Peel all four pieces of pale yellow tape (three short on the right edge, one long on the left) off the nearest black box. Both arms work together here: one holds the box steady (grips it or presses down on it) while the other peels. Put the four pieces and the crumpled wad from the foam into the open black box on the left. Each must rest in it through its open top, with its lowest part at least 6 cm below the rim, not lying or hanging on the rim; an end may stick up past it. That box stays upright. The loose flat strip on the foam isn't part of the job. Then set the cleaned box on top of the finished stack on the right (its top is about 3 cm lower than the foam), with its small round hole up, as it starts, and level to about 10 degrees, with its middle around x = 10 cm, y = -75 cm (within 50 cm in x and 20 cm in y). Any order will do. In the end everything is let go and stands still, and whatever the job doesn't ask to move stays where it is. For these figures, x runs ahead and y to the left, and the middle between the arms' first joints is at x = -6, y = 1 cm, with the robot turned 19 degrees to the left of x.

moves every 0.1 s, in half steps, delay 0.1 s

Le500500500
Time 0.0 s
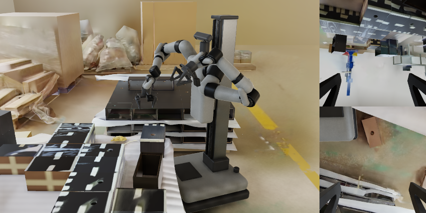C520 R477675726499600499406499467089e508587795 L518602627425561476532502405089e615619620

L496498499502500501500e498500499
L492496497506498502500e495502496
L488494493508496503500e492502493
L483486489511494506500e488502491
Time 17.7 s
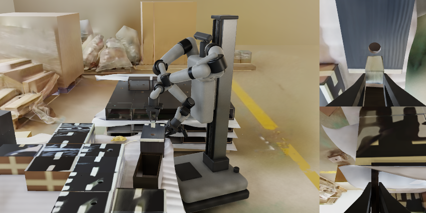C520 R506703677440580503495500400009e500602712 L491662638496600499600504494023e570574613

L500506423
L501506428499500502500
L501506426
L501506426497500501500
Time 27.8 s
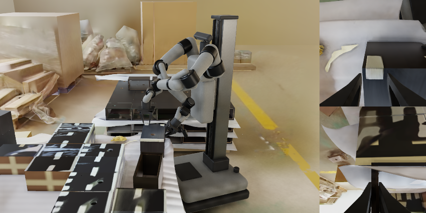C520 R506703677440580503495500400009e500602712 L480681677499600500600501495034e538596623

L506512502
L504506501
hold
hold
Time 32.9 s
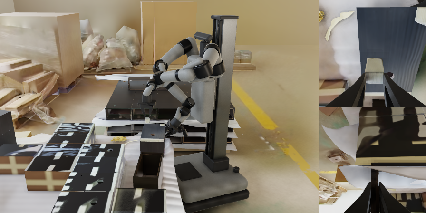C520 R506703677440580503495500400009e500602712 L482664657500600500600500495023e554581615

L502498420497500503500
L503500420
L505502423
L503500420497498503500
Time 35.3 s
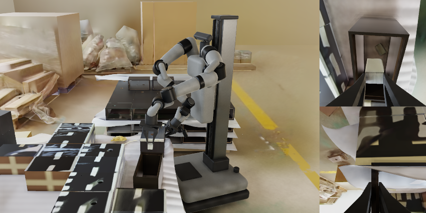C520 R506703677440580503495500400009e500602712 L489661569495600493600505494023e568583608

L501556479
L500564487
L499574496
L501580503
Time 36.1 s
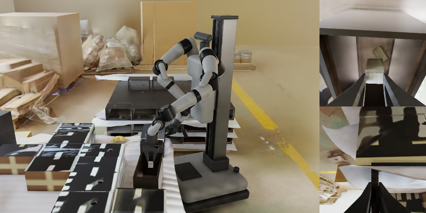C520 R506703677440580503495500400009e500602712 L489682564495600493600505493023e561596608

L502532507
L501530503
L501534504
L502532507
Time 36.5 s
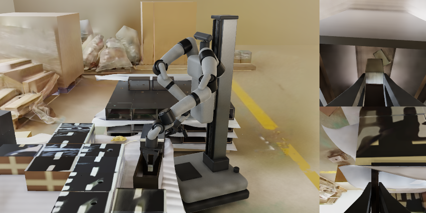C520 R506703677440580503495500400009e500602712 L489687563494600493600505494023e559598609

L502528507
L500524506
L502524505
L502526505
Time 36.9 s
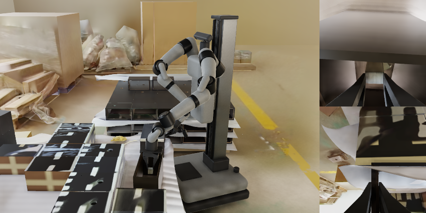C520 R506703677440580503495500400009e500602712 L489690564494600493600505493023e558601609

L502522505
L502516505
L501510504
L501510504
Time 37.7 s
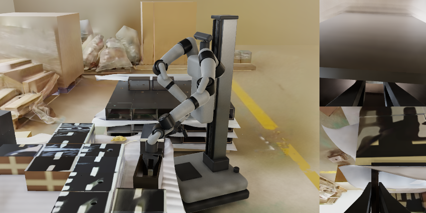C520 R506703677440580503495500400009e500602712 L489692564494600493600505493023e557602609

hold
hold
hold
L500498500500500500514
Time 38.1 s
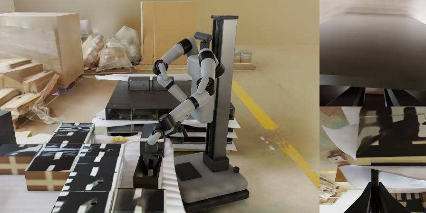C520 R506703677440580503495500400009e500602712 L489693564494600493600505493023e557602609

L500498500500500500511
L501450498500500500506
L500400500
L495368492
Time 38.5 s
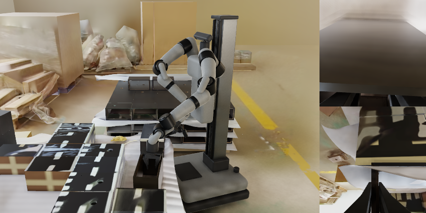C520 R506703677440580503495500400009e500602712 L491690566496600496600504492034e559600609

L492362487494496504500
L505414515
L511454540
L515484559
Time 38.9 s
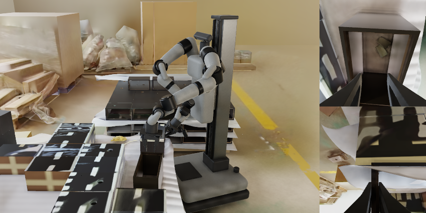C520 R506703677440580503495500400009e500602712 L489669568493600493600506493034e566587608

L513490564501500498500
L507486562
L507486562
L506488566502498501500
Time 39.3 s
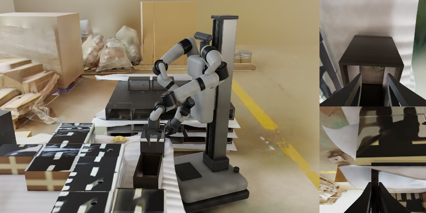C520 R506703677440580503495500400009e500602712 L492669582496600494600503493034e572582608

L506488566
L507490564
L506490566
L506492566500500500500
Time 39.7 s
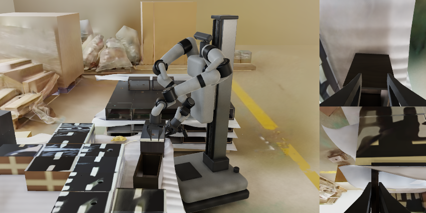C520 R506703677440580503495500400009e500602712 L494669597497600495600503494034e576578609

L506490566
L507492569502498501500
L507492569
L505492568
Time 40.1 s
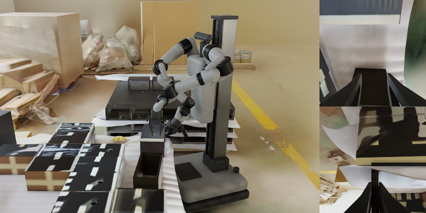C520 R506703677440580503495500400009e500602712 L496669611498600496600502494034e578577610

L505492568
L504494570500500500500
L503494573503500499500
L504494578
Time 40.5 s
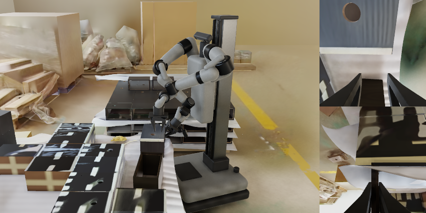C520 R506703677440580503495500400009e500602712 L498669625498600496600502495034e577576611

L507496575
L507496575
L504496576502502501500
L502494575
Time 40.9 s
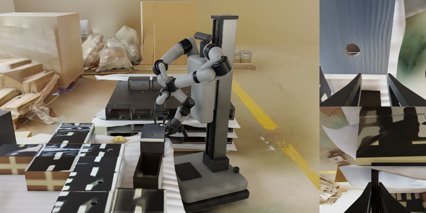C520 R506703677440580503495500400009e500602712 L500669639499600497600501496034e574577611

L506496577503502499500
L506496577
L506496577
L508496577503500499500
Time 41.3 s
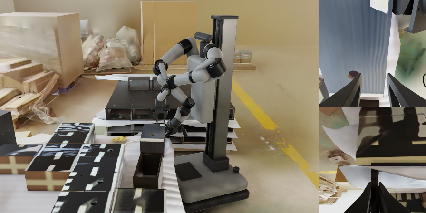C520 R506703677440580503495500400009e500602712 L501670654499600498600500496034e567579612

L506496577
L506500577
L510504578
L511520564e448518519
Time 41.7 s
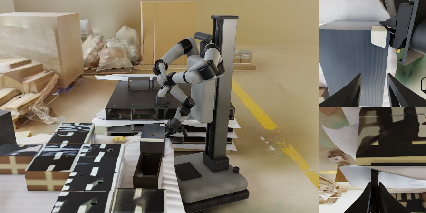C520 R506703677440580503495500400009e500602712 L502669668499600498600501497034e558583614

L509532546e458518517
L504524518
L494520504
L497528501
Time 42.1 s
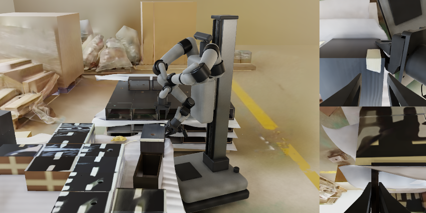C520 R506703677440580503495500400009e500602712 L504674676499600499600501495034e550586617

L502530501
L500522500
L498518499
L498516499
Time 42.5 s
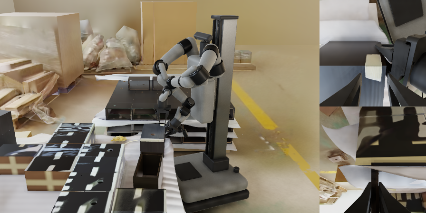C520 R506703677440580503495500400009e500602712 L504679676500600500600500495034e549590617

L500512500e494496504
L498512499e494494504
L498512499
L494508500
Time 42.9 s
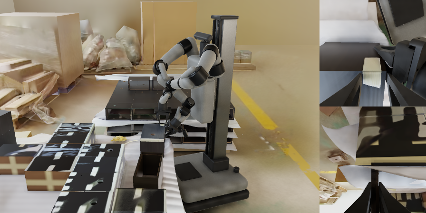C520 R506703677440580503495500400009e500602712 L504682676500600499600500496034e548591618

L497506501
hold
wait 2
L499502502503500499495
L499502502503500499495
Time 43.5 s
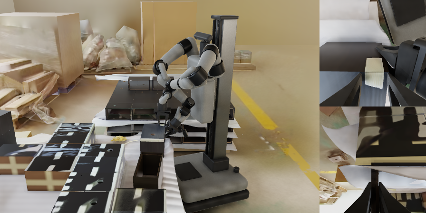C520 R506703677440580503495500400009e500602712 L504682676500600499600500495033e548591618

L500502500501500498492
L500502500500500500492
L501502498500500500492
L503502499500500500492
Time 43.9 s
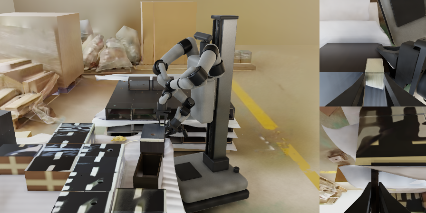C520 R506703677440580503495500400009e500602712 L504682676500600500600500495024e548591618

L503502499500500500495
L502502501500500500495
L502502501500500500506
hold
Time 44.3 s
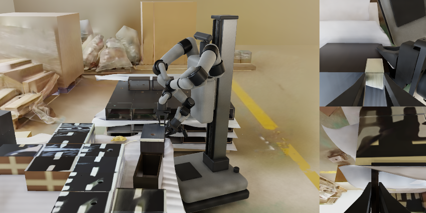C520 R506703677440580503495500400009e500602712 L504682676500600500600500495023e548590618

L501500498
L501496498
L502492501
L502488501
L500486500
L500482500
L501472503
L500464500
L499474497e503472503
L499486496e501480504
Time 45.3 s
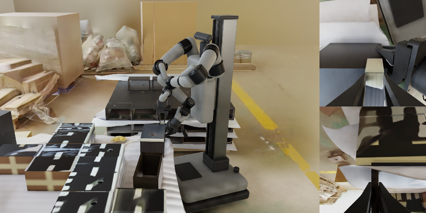C520 R506703677440580503495500400009e500602712 L504678677500600500600500495023e548588618

L497492497
L498494499
L498496499
L498496499
hold
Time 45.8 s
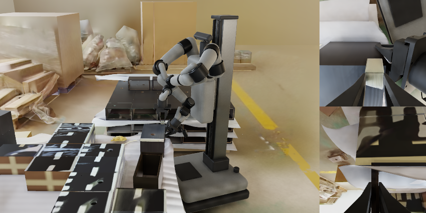C520 R506703677440580503495500400009e500602712 L504677677500600500600500495023e548586618

hold
hold
L500456494
L498414487
L490422464
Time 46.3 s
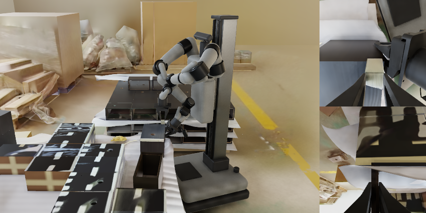C520 R506703677440580503495500400009e500602712 L504672676500600500600500495023e550583618

L489458443
L500490430
L494496423e550466497
L491498420e545470499
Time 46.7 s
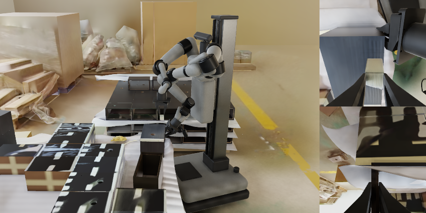C520 R506703677440580503495500400009e500602712 L503664667500600501600500494023e561574616

L489494424
L487494425496498501500
L492498423
L491496424
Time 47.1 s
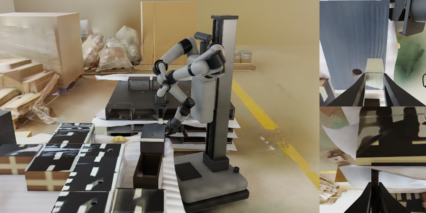C520 R506703677440580503495500400009e500602712 L501664653500600500600500494023e569570615

L492498423
L489496424
L491498424
L495500426
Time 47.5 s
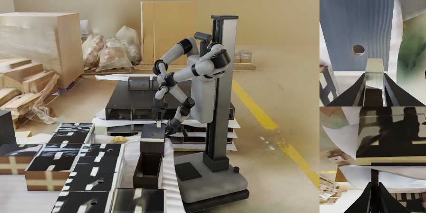C520 R506703677440580503495500400009e500602712 L498663639499600499600501494023e574569615

L498502425
L498502425499500497500
L497502427
L497504427
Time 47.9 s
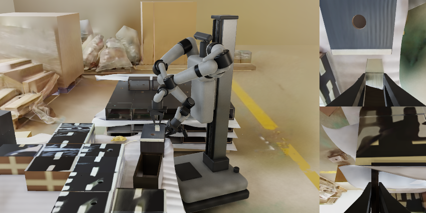C520 R506703677440580503495500400009e500602712 L496662625499600499600501494023e576569614

L497504427
L499504427
L499504427497498497500
L499504427
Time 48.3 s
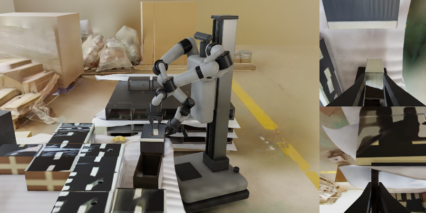C520 R506703677440580503495500400009e500602712 L494661611498600499600502494023e576570613

L498504429
L497504431
L495506432499502497500
L495508432
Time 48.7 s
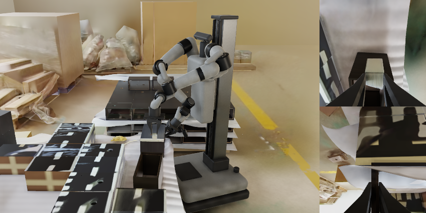C520 R506703677440580503495500400009e500602712 L493661596498600498600502494023e574572612

L496508435
L498510435
L497512437
L499520444
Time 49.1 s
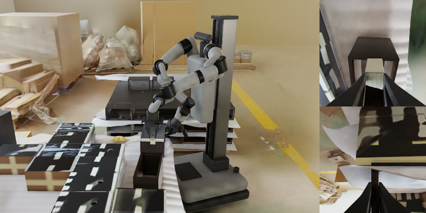C520 R506703677440580503495500400009e500602712 L491660582498600497600502494023e570576611

L500528453
L500538464499502496500
L500544470
L501556481
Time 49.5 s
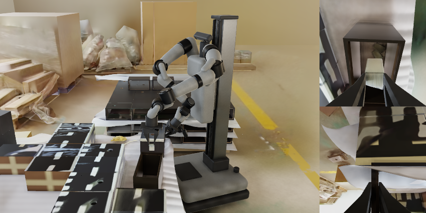C520 R506703677440580503495500400009e500602712 L490664571499600497600501493023e565581610

L500564487
L501572496
L502576501
L501572504
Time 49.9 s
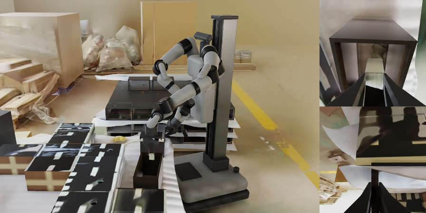C520 R506703677440580503495500400009e500602712 L490675569499600496600501493023e560588610

L501564504
L501552503
L501530503
L503526503
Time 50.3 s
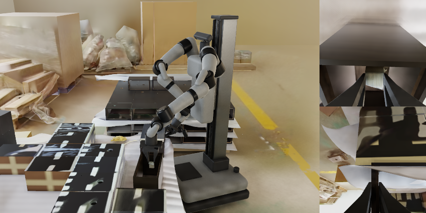C520 R506703677440580503495500400009e500602712 L490685569500600497600500493023e556594611

L500526500
L502530501
L505528504e501520498
L503522503e503518497
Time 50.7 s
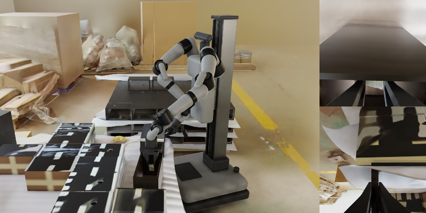C520 R506703677440580503495500400009e500602712 L490689569499600497600501493023e555597611

L506522502
L507524498
L504522499
L501516503
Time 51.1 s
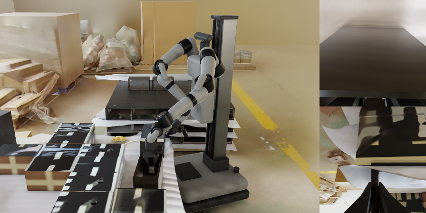C520 R506703677440580503495500400009e500602712 L490692569499600497600500493023e555599611

L503510503
L503506499
L503506499
L503506499
L502506501
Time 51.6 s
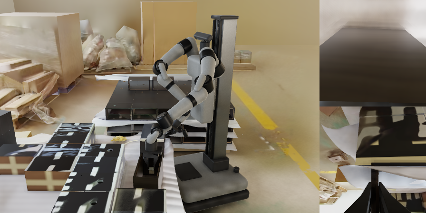C520 R506703677440580503495500400009e500602712 L490693569499600497600500493023e555600611

L502504501
hold
hold
L502502501498500499514
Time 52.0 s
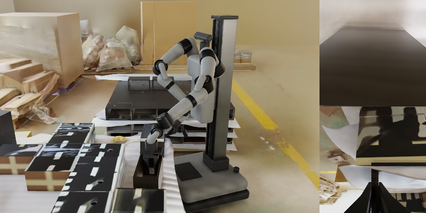C520 R506703677440580503495500400009e500602712 L490693569500600497600500493023e555600611

L502502501498498499507
L503478499
L500454500
L499412497
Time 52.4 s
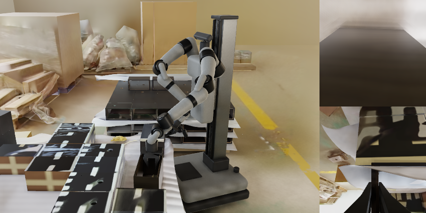C520 R506703677440580503495500400009e500602712 L491693570500600497600499493031e556598610

L496380492
L497400501497486501500
L500436517500474500500
L507476539504468495500
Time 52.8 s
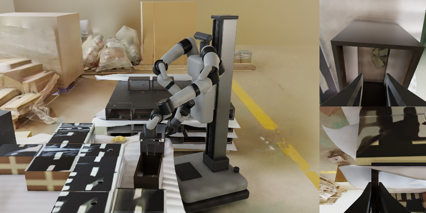C520 R506703677440580503495500400009e500602712 L490675571499600497600501500031e562588610

L506492547504464495500
L502490548503462497500
L501484545503462497500
L503486546503462497500
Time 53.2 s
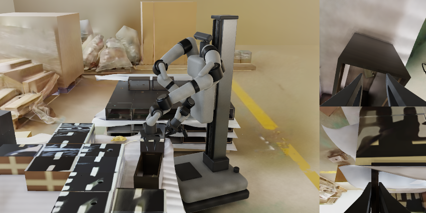C520 R506703677440580503495500400009e500602712 L490674580502600500597498526031e565584610

L504490548504462495500
L502492548503462497500
L499490549503462497500
L495490556505464498500
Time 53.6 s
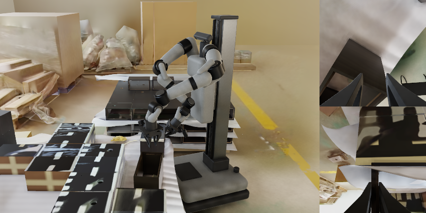C520 R506703677440580503495500400009e500602712 L491673589505600503585494552031e565582610

L494492557505464498500
L497492554503464499500
L497492554503464499500
L497492554505464498500
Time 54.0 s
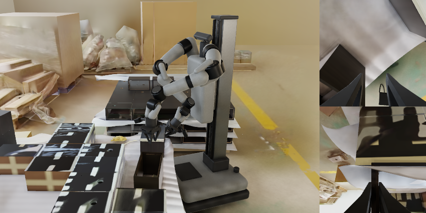C520 R506703677440580503495500400009e500602712 L491673600505600508567491574031e563582611

L495492554505462498500
L499496555503462497500
L504504559506464496500
L507504558506464494500
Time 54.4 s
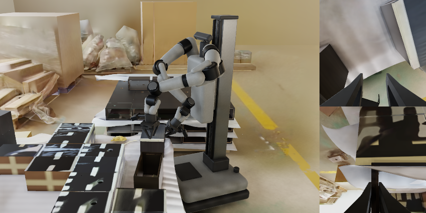C520 R506703677440580503495500400009e500602712 L489670609503599511544489589031e561584611

L507504556506464494500
L507504556506464494500
L509506557506464494500
L511522546505472493500
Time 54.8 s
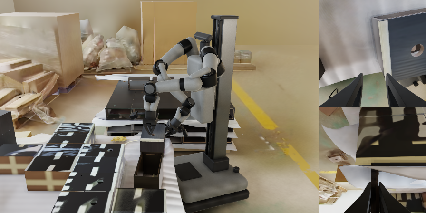C520 R506703677440580503495500400009e500602712 L488670620500599515517485597031e558591610

L506532530502478494500e484482514
L505534517501490496500e486478514
L490514503
L487508500
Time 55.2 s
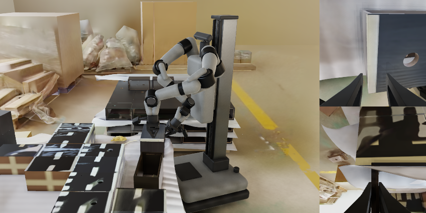C520 R506703677440580503495500400009e500602712 L491677625503599517504483599031e556592611

L501516504
L502518505e490484509
L502518505e490478511
hold
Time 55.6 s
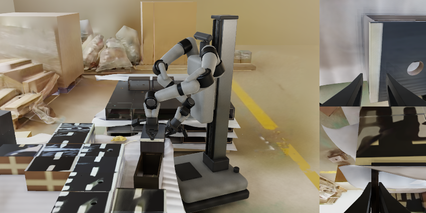C520 R506703677440580503495500400009e500602712 L491682626502599517504483598031e555592612

L489494502
L497504503
L501510503
L501506503e494490506
